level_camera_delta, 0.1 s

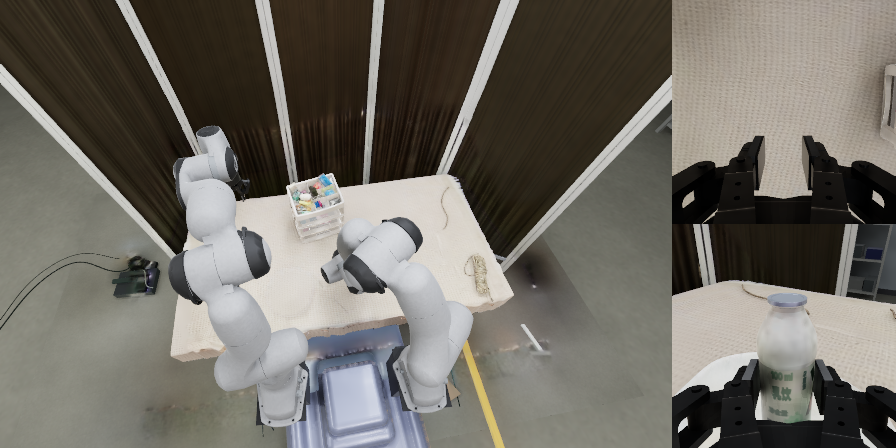R 196 1176 683, 81 23 54, 56 -3 -83, 35. L -409 949 772, -1 100 0, 95 1 31, 27. Camera 1248, -2 83 56, 100 2 0

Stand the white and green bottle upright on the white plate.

R497513505502500501465 L500500500500500500499
